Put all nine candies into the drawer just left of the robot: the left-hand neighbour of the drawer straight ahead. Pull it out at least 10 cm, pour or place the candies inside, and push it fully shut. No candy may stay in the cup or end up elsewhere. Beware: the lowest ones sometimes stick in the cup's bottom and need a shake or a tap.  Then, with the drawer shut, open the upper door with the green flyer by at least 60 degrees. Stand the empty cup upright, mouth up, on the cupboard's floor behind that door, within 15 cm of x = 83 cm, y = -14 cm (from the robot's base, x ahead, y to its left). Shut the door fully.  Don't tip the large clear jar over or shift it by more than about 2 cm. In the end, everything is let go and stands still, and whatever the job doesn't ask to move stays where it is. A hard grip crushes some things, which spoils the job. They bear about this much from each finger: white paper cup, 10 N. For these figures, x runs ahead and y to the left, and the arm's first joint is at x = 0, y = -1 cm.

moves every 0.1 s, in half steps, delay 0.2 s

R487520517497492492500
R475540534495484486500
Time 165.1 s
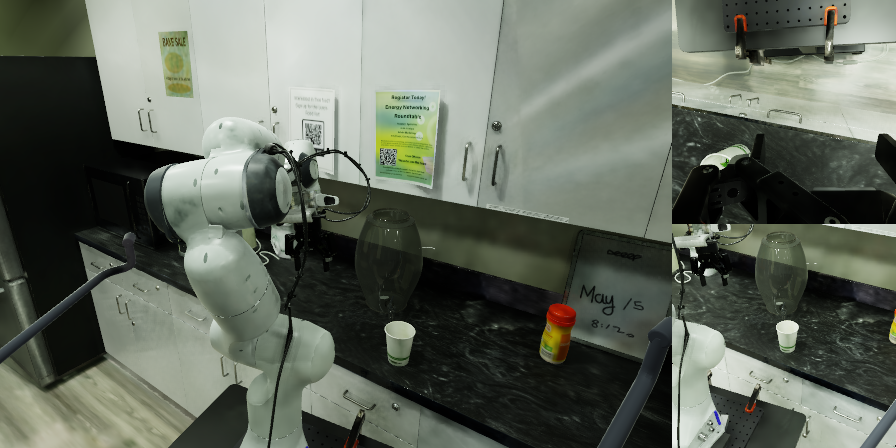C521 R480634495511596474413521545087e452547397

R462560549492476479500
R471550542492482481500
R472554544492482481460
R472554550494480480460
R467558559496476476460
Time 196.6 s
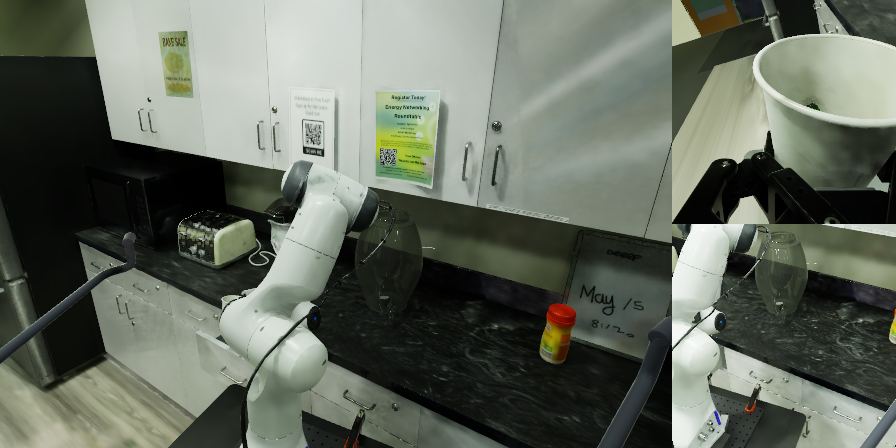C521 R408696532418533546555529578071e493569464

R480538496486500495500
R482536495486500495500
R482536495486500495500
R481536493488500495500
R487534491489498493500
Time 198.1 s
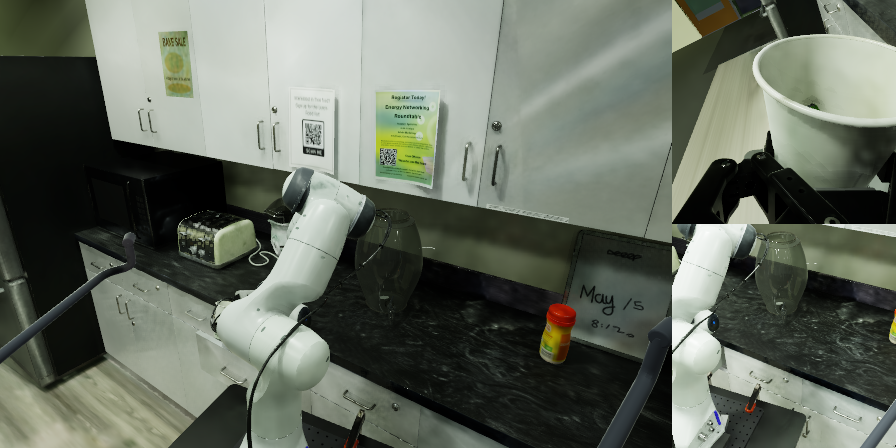C521 R401702534418537543556540572071e492575470

R504498500
hold
R500496498
R500496498
R500496498
R500496498
R500496498
R500496498
R500496498467514519500
R500496498433530536500
R500496498404544552500
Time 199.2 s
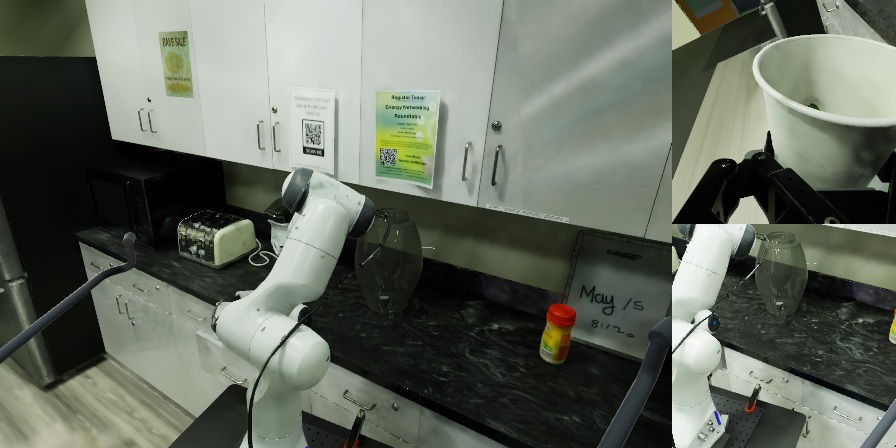C521 R401703534418538543557541571071e492575470

R500498498390550559500
R498500496385552562500
R498502496381554564500
R498504496402544554500
R498504500425534544500
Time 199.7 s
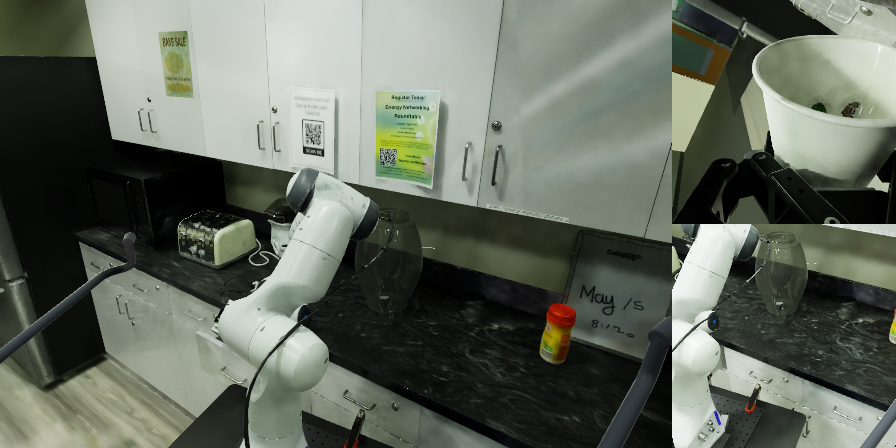C521 R402702534419539543550585517071e495576470

R498504504443526535500
R496504506450522532500
R497502508452520530500
R497500512454520528500
R499500514456518528500
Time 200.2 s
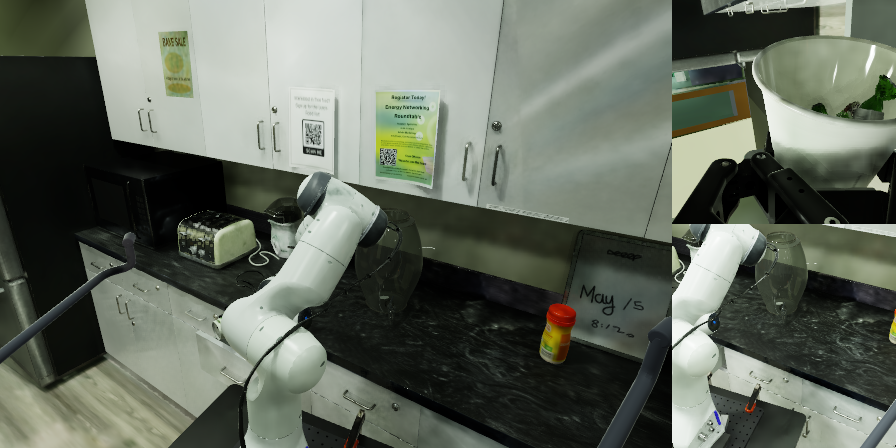C521 R402703533419539544528591471071e500578469

R501500516456518528500
R501500518456518528500
R504498520456518528500
R504496522456518528500
R506496522458518527500
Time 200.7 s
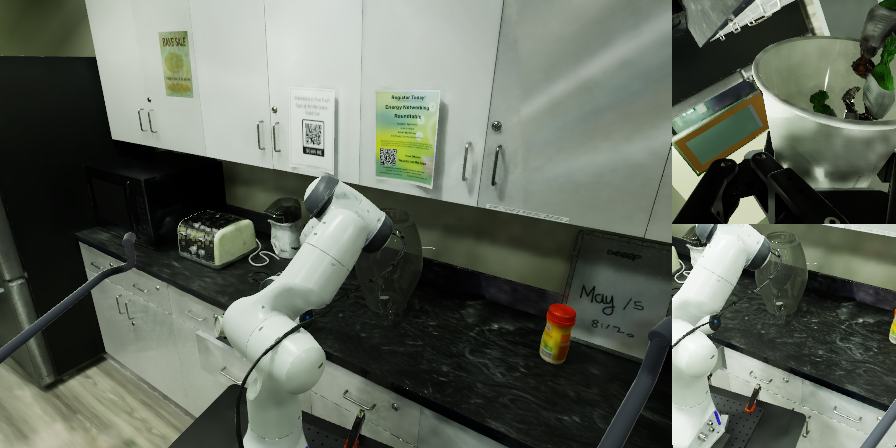C521 R403703535419539544507580441071e503581469

R506496522458520527500
R506496522458520525500
R503498518470512521500
R503496518470512521500
R504496520466514521500
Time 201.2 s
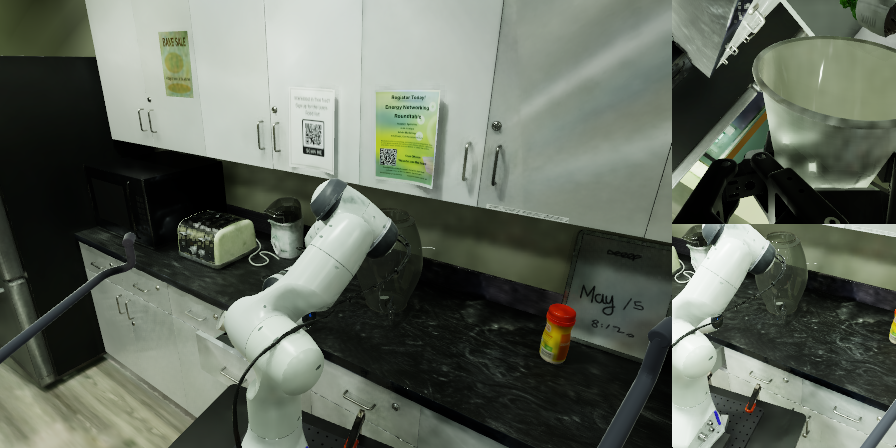C521 R405702538419539544487562422071e507584469

R503496518473510516500
R501498514485506511500
R499498510493502507500
R496500506525488490500
R496498506554474476500
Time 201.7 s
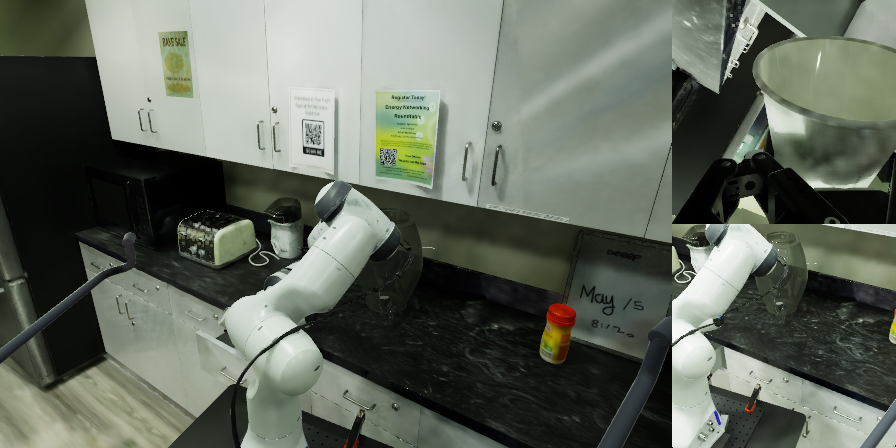C521 R406702539419539544477547415071e508585468

R496498506523488492500
R496498506479508514500
R496498506498500504500
R496498506535482485500
R496498506514492497500
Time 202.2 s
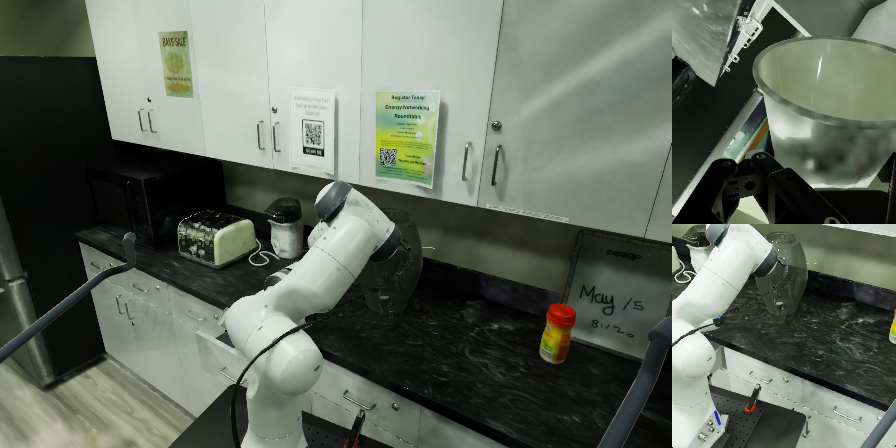C521 R406702539419539544481554418071e508585468

R498498506475510516500
R498500506468514521500
R500500506477510516500e510512501
R500500506529486488500
R500500506573466464500
